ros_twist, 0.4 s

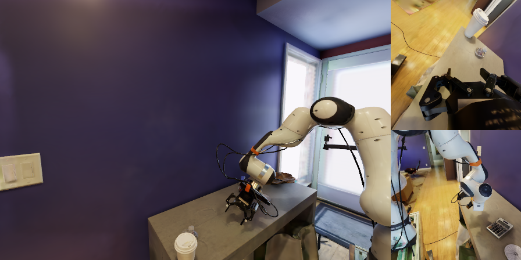R 528 75 75, 18 71 -68, 88 18 43, 88. Camera 135 740 636, 70 -71 -13, -71 -70 -1

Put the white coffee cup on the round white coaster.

twist: {linear: {x: -0.003, y: 0.100, z: 0.001}, angular: {x: 0.33, y: 0.22, z: -0.25}}
gripper: {position: 0.088}
